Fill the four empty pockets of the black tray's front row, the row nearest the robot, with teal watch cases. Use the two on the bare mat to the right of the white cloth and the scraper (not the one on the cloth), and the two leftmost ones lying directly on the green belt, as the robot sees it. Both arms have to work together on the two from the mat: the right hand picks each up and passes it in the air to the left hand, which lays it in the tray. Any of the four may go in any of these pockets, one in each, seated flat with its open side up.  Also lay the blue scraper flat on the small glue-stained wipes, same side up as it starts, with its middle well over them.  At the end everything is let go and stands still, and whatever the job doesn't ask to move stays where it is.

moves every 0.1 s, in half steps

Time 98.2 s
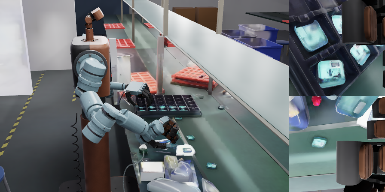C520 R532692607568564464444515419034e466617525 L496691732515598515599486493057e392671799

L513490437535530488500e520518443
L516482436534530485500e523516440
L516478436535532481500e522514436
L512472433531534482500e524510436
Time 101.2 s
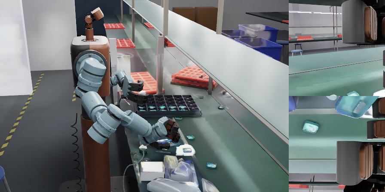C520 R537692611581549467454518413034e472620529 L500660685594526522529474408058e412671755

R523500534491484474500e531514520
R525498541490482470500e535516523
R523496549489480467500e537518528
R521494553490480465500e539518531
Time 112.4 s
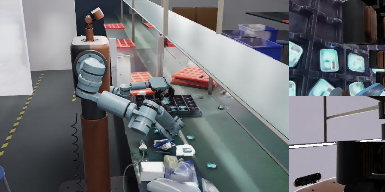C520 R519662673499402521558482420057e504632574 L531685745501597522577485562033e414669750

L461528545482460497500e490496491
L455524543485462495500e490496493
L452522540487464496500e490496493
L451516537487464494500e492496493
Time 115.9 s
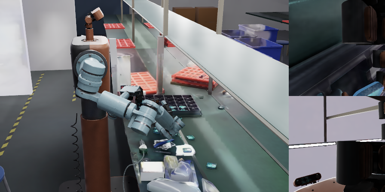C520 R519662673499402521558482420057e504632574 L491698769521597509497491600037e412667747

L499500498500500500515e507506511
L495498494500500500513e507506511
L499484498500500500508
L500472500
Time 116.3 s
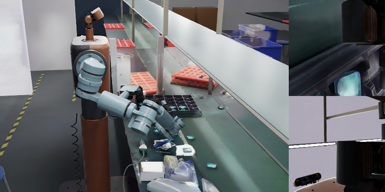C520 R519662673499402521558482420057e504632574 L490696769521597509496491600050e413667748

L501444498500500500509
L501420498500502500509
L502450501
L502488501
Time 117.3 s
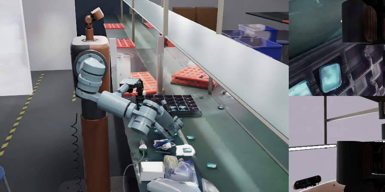C520 R520661674503402520556485419057e504632574 L491685769521597509498491600057e411667749

R531474516511514518500e498510508
R540470519513516525500e496512507
R551464518518520531500e495516511
R558464516520522536500e494518513
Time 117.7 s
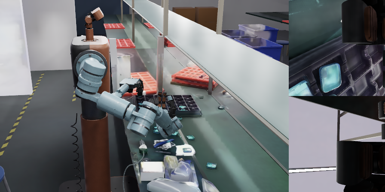C520 R530654678525403506545506411057e503635576 L491685769521597509498491600057e411667749

R566468510523524541500e494520513
R572474505526526546500e491522514
R578482499528528552500e491524516
R580492493529528555500e489524515
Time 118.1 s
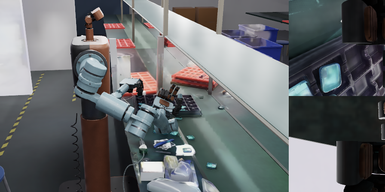C520 R547649678556420480519536409058e501640579 L491685769521597509498491600057e411667749

R579508487530526557500e489524515
R577522480533526562500e486526517
R570538476532526564500e485526514
R560554475534524565500e485526516
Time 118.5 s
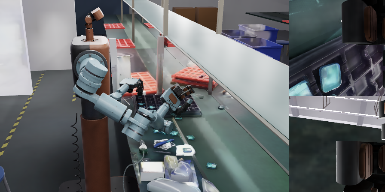C520 R563654673578461450478557421058e498645582 L491685769521597509498491600057e411667749

R549568475536522566500e485524516
R537580476534522567500e483524516
R524588478534522565500e483524514
R509592484535520563500e483524516
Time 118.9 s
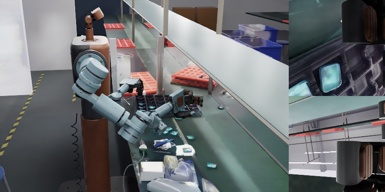C520 R571672668573516434438555444058e495650586 L491685769521597509498491600057e411667749

R496592493534518561500e481522513
R487590496532516558500e484520512
R477586501532514554500e484518510
R472576504527514548500e484516510
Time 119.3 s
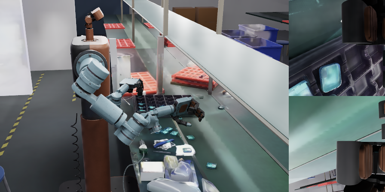C520 R568691666549558435413534465058e491654588 L491685769521597509498491600057e411667749

R468566509522512542500e486514510
R470556510522510536500e489512509
R474542509516508528500e490508505
R479530508511506520500e493506504
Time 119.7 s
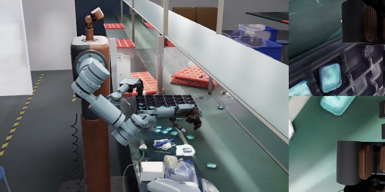C520 R562702668528576442404516475058e489656590 L491685769521597509498491600057e411667749

R486516506507502511500e496504501
R493506504e499502498
R498500501
hold
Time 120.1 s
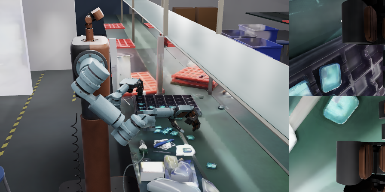C520 R561703668525578443404513476058e488657590 L491685769521597509498491600057e411667749

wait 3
R503506490502500501495
R506512481502498501495
R508514475
R508512473
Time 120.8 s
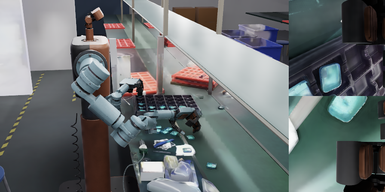C520 R562705665525579444404513475055e488657587 L491685769521597509498491600057e411667749

R508512475
R505510483
R502510494
R500514500
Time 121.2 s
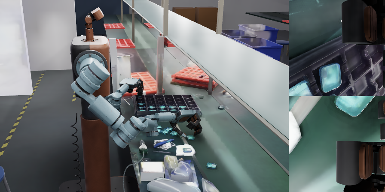C520 R563707662525579444404513475055e488657585 L491685769521597509498491600057e411667749

R500512500
R500508500
R504506501500498500488
R506506502500498500488
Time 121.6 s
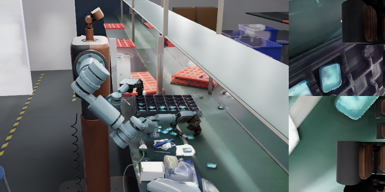C520 R563709662526579445404513474043e488657585 L491685769521597509498491600057e411667749

R504504501500500500487
R500502500500500500490
hold
hold
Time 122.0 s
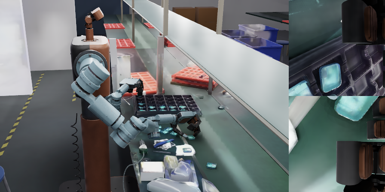C520 R564709663526579445404513475034e488657586 L491685769521597509498491600058e411667749

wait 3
R498478508
R493456515
R493460517
R495472515
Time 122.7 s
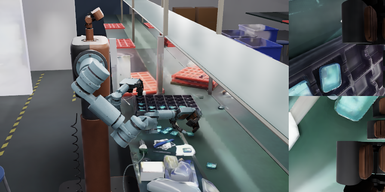C520 R562704665525579444404513474034e489656586 L491685769521597509498491600058e411667749

R498484508
R499494502
hold
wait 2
R502498501498500499500e501500502
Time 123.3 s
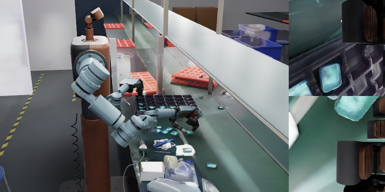C520 R562702665525579444404513474034e489656586 L491685769521597509498491600058e411667749

R506490500494498492500e503498503
R513478500490494484500e504496501
R519468500484492476500e506494500
R520456502480490469500e508492500
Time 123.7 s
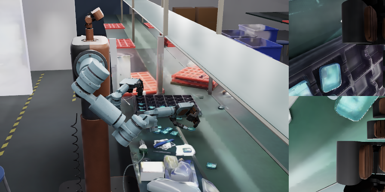C520 R565696666539570440408523468034e490655586 L491685769521597509498491600058e411667749

R522446505478488464500e510490501
R521438506474486456500e511488499
R517430514471484451500e513488500
R509424519468482448500e513486500
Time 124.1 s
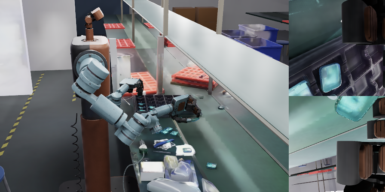C520 R568682668565539435425544451034e492653586 L491685769521597509498491600058e411667749

R501420523467480444500e513484498
R491420531466478439500e513484498
R477422535465478437500e515484500
R463428539465478437500e515482500
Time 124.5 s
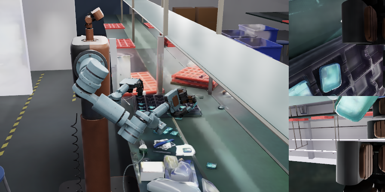C520 R565665675582488444459556428034e495649586 L491685769521597509498491600058e411667749

R451436544466476435500e515482500
R440448544466474435500e515482500
R428462543468474436500e513482498
R421474539469472436500e513482500
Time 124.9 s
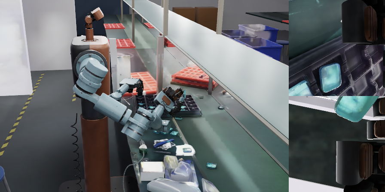C520 R550655685572437469501545411034e498646586 L491685769521597509498491600058e411667749

R416490535469472438500e513482498
R416504527470472441500e511482497
R416516520475472446500e511484499
R419524511475472451500e511484499
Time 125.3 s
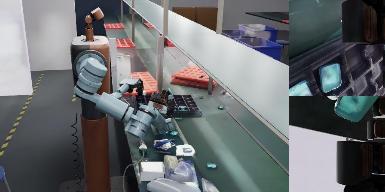C520 R532657690541409498536518408034e501642586 L491685769521597509498491600058e411667749

R425532504477474453500e509484499
R436534497481476459500e508488500
R443536495483478466500e506490500
R452534492486480471500e506490500
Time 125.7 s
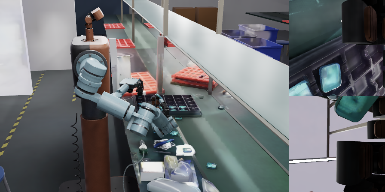C520 R518664689512402516553492416034e502640585 L491685769521597509498491600058e411667749

R463528491488484478500e504492499
R475520492493490483500e502494499
R487512494497494491500e502498501
R496506499e500498500
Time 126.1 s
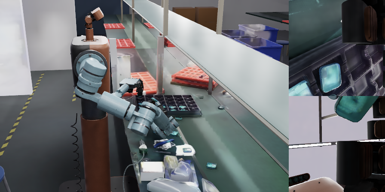C520 R514668688500402522558482420034e503639585 L491685769521597509498491600058e411667749

hold
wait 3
Le500500500
L508504502499504502500e497502503
L516508503500512506500e493506510
